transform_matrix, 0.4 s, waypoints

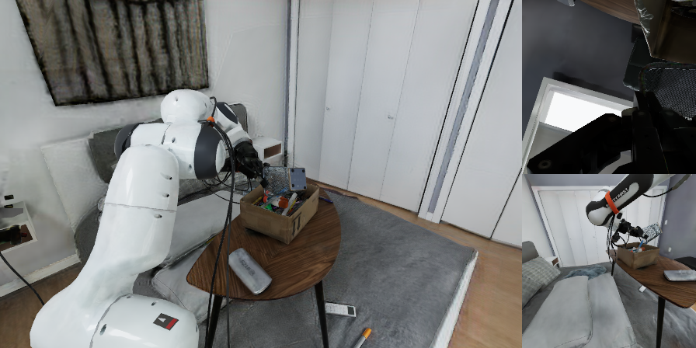R 535 92 187, -36 -82 -44, 92 -25 -30, 5. Camera -73 -339 590, 72 53 -44, 58 -81 -3
matrix: -0.133 0.922 -0.364 0.535 0.510 -0.251 -0.823 0.092 -0.850 -0.295 -0.436 0.187; gripper: 0.005

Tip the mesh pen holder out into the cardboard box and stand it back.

matrix: -0.149 0.931 -0.333 0.536 0.480 -0.226 -0.848 0.090 -0.864 -0.286 -0.413 0.193; gripper: 0.000
